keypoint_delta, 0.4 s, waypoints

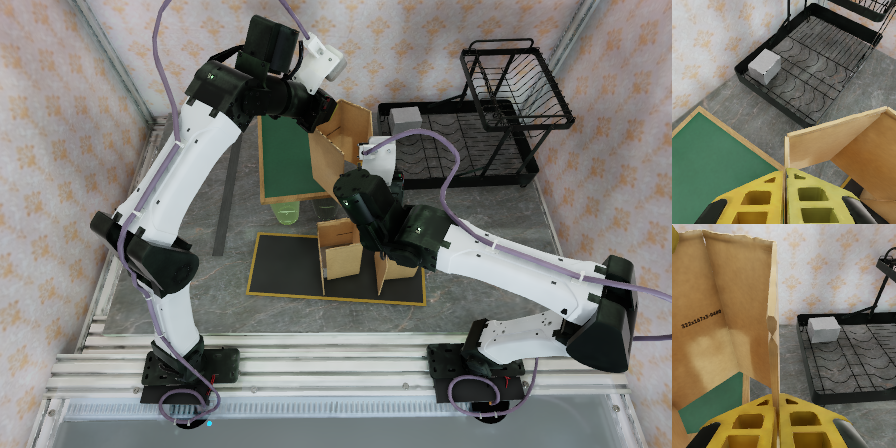R 65 545 435, 0 29 96, 100 -1 0, 2. L -13 486 528, 58 62 53, 67 -1 -74, 2. Camera 854, 0 87 49, 100 0 0

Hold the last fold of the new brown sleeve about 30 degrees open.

R494500504515498500506498499 L501500499497499504503499498
